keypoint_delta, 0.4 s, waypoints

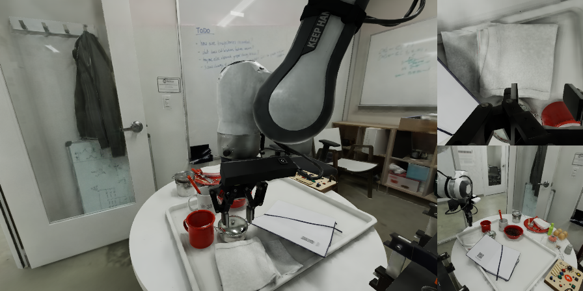R 37 275 360, 0 100 0, -97 0 -23, 50. Camera 442, -1 25 97, 100 3 0

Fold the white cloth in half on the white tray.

R453605500505499503496500502
